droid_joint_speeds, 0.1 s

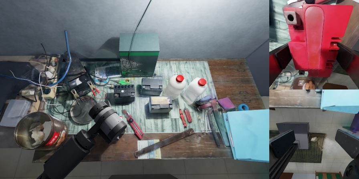R joints 156 -60 56 115 87 -136 -109, 288 -403 166, -1 2 -100, 3 -100 -2, 86. L joints -152 -106 141 -43 -37 96 29, 519 172 72, 1 0 -100, -96 -28 -1, 71. Camera 403 74 773, 41 -1 -91, -1 -100 1

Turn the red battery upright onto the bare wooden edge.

[0.00, 0.00, 0.00, 0.00, 0.00, 0.00, 0.00, 0.00, -0.06, 0.00, -0.01, 0.03, -0.03, 0.01, 0.02, 0.66]
